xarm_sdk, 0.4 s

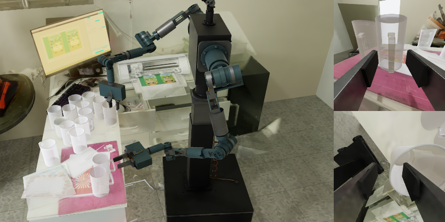R 572 -30 124, -1 0 -100, 88 -48 -1, 40. L 530 392 68, 90 44 0, 44 -90 1, 45. Base. Camera 360 1636 1222, -5 -82 -56, -100 6 0
right.set_servo_cartesian([572.1, -30.5, 123.7, -179.5, 0.0, 61.5])
right.set_gripper_position(428)
left.set_servo_cartesian([529.8, 392.4, 67.6, 78.2, -89.5, 127.9])
left.set_gripper_position(479)
base.move(0.0, 0.0, 0.0)

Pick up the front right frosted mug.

right.set_servo_cartesian([573.1, -31.0, 118.6, -179.5, -0.1, 61.5])
left.set_servo_cartesian([526.7, 390.4, 73.7, 67.7, -89.5, 138.4])
